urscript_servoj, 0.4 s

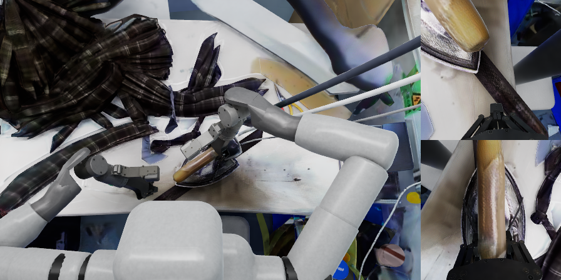R joints 104 31 -117 -99 35 19 60, 346 -51 147, -16 22 -96, 81 58 0, 38. L joints -4 67 31 -121 -19 32 -60, 240 143 60, -10 -59 -80, -99 -2 14, 0. Camera 55 -45 1156, 32 1 -95, 1 -100 0
servoj([1.8223, 0.5354, -2.0417, -1.7313, 0.6061, 0.3285, 1.0524]) # right
rq_move(121) # right
servoj([-0.0772, 1.1763, 0.5368, -2.1146, -0.3242, 0.5558, -1.0472]) # left
rq_move(255) # left

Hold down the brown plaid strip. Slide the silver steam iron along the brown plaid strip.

servoj([1.8376, 0.6248, -2.0598, -1.8059, 0.6064, 0.3596, 1.0275]) # right
rq_move(255) # right
servoj([-0.0772, 1.1774, 0.5360, -2.1146, -0.3248, 0.5549, -1.0472]) # left
